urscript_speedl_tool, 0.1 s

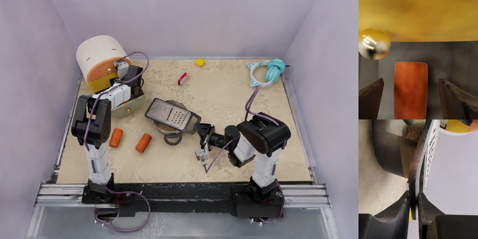R 79 895 446, -89 22 40, -20 -98 9, 9. L -272 893 630, -52 62 59, 83 21 52, 66. Camera 974, 0 88 47, 100 0 0

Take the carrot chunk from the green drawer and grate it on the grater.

speedl(in_tool([0.000, 0.000, 0.000, 0.00, 0.00, 0.00]), a=5) # right
rq_move(255) # right
speedl(in_tool([-0.007, -0.003, 0.019, 0.00, 0.00, 0.00]), a=5) # left
rq_move(66) # left
